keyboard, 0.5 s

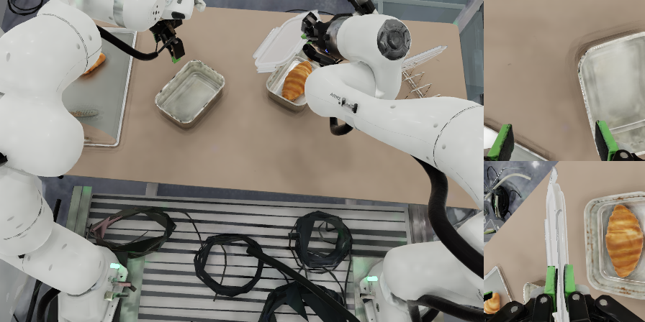R 175 882 681, -29 75 59, 67 60 -43, 5. L -189 999 724, 0 100 0, 61 0 -79, 74. Camera 1114, 1 93 37, 100 -1 0

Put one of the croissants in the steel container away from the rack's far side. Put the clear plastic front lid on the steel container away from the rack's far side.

R> a2 f10 w1 x5 L> a70 f3 w7 e4
